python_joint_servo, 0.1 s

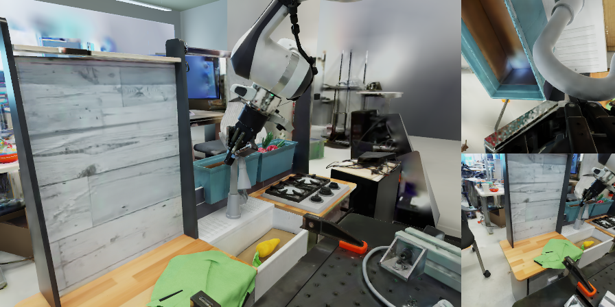R joints -49 49 28 -100 13 156 -122, 674 -240 198, 38 28 -88, -92 25 -31, 0. Camera 147 306 409, 67 -70 -24, -72 -69 0
arm.servo_j([-0.862, 0.851, 0.488, -1.746, 0.227, 2.717, -2.123])
arm.gripper.move(0.000)

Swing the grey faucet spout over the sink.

arm.servo_j([-0.942, 0.806, 0.528, -1.843, 0.268, 2.761, -2.155])
